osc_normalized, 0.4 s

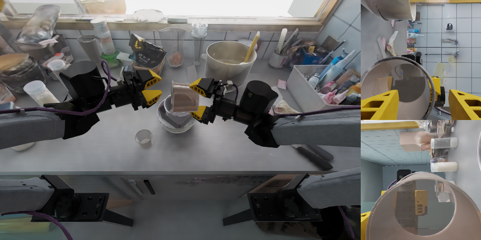R 275 -43 233, 42 91 -2, -2 -1 -100, 85. L 283 66 274, 46 -88 -5, 2 -5 100, 43. Camera -75 1 568, 61 -1 -79, 0 -100 1

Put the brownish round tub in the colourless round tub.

[-0.003, 0.007, 0.000, 0.000, 0.000, 0.000, -0.74, 0.001, 0.001, 0.006, -0.003, -0.005, 0.002, 0.07]
